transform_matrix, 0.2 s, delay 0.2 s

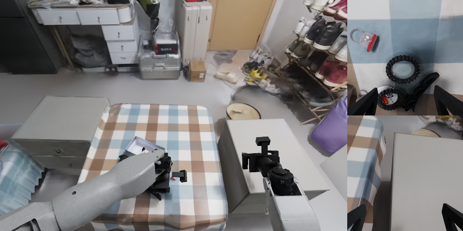R 539 -293 188, 81 -8 -58, 1 -99 15, 90. L 454 99 60, 0 -1 -100, -100 0 0, 66. Base. Camera 157 57 830, 68 0 -73, 1 -100 2
right matrix: 0.585 0.014 0.811 0.539 0.131 -0.988 -0.078 -0.293 0.801 0.152 -0.580 0.188; gripper: 0.090
left matrix: -0.004 -1.000 0.000 0.454 -1.000 0.004 -0.008 0.099 0.008 0.000 -1.000 0.060; gripper: 0.066
base: 0.000 0.000 0.000

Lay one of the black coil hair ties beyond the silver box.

right matrix: 0.584 0.014 0.812 0.539 0.130 -0.988 -0.076 -0.293 0.801 0.151 -0.579 0.188; gripper: 0.089
left matrix: 0.001 -1.000 0.015 0.461 -1.000 -0.001 -0.008 0.099 0.008 -0.015 -1.000 0.056; gripper: 0.067
